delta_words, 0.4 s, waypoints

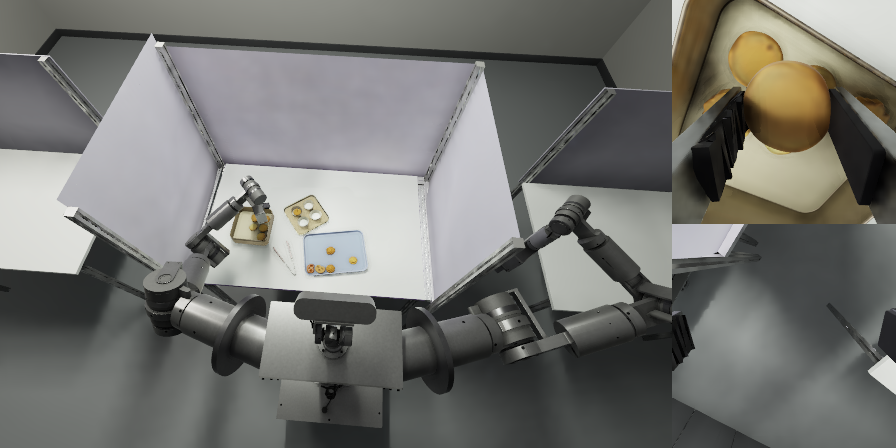R 635 1057 392, 0 100 1, 81 -1 58, 96. L -352 1346 729, 0 100 0, 39 0 -92, 39. Camera 1428, 1 89 46, 100 -1 0

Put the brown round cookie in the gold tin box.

L left 97 down 32 away 35 ccw 15 close 3
